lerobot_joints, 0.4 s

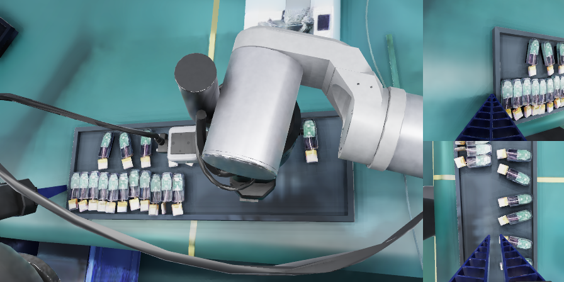R joints -57 -38 52 -117 -65 87 -103, 282 -9 62, -2 34 -94, 100 5 -1, 18. L joints 22 33 28 -123 67 82 91, 240 348 18, 41 -32 -85, 5 -93 37, 0. Camera 151 -198 720, 23 36 -91, 9 -93 -34
{"right_j1.pos": -56.6, "right_j2.pos": -38.2, "right_j3.pos": 52.5, "right_j4.pos": -117.4, "right_j5.pos": -64.8, "right_j6.pos": 87.4, "right_j7.pos": -102.6, "right_grip.pos": 17, "left_j1.pos": 22.1, "left_j2.pos": 32.9, "left_j3.pos": 28.4, "left_j4.pos": -122.6, "left_j5.pos": 66.7, "left_j6.pos": 82.1, "left_j7.pos": 90.9, "left_grip.pos": 0}

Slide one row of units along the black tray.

{"right_j1.pos": -53.7, "right_j2.pos": -45.8, "right_j3.pos": 48.6, "right_j4.pos": -116.6, "right_j5.pos": -68.9, "right_j6.pos": 85.0, "right_j7.pos": -110.0, "right_grip.pos": 16, "left_j1.pos": 22.1, "left_j2.pos": 32.9, "left_j3.pos": 28.4, "left_j4.pos": -122.6, "left_j5.pos": 66.7, "left_j6.pos": 82.1, "left_j7.pos": 90.9, "left_grip.pos": 0}
